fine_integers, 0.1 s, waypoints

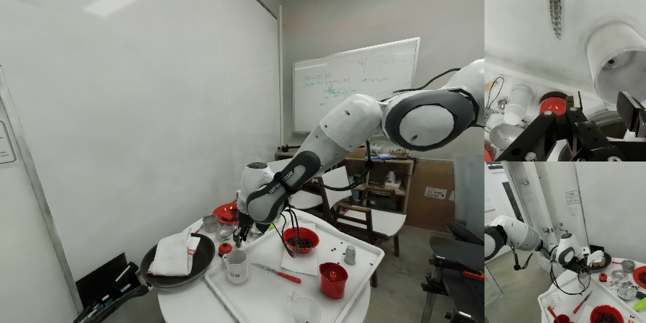R 789 20 142, 27 0 -96, -3 100 -1, 38. Camera 392 565 649, 54 -80 -25, -84 -55 -6
78876,2020,14247,-447,28696,-19,3818

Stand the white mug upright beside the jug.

78862,2207,11374,-468,28715,4,3820
